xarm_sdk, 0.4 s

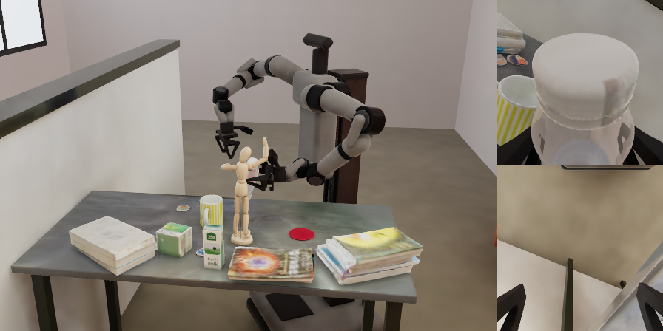R 304 -174 135, 0 3 -100, -1 100 3, 89. L 340 173 167, 90 -43 -5, -36 -81 46, 56. Camera 921 1758 819, -32 -88 -34, -94 35 0
right.set_servo_cartesian([304.2, -173.9, 134.6, 178.1, 0.1, -179.5])
right.set_gripper_position(839)
left.set_servo_cartesian([339.7, 172.9, 167.2, 95.7, -62.5, 59.8])
left.set_gripper_position(533)

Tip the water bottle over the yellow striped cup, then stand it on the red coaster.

left.set_servo_cartesian([273.6, 270.7, 175.2, 155.9, -75.0, -1.1])
left.set_gripper_position(151)
